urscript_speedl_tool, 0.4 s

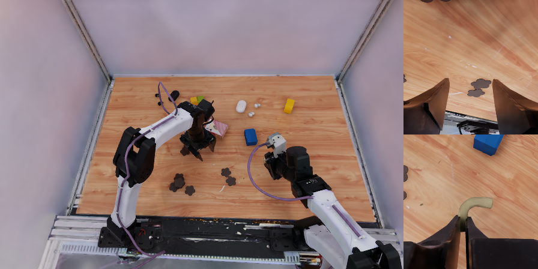R 196 880 392, -40 59 70, 86 -2 51, 9. L -36 914 460, 6 100 1, 77 -5 64, 53. Camera 973, -5 86 51, 100 5 0

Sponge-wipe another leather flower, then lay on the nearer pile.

speedl(in_tool([0.000, 0.000, 0.000, 0.00, 0.00, 0.00]), a=5) # right
rq_move(255) # right
speedl(in_tool([-0.139, 0.011, 0.006, 0.03, 0.02, -0.15]), a=5) # left
rq_move(107) # left
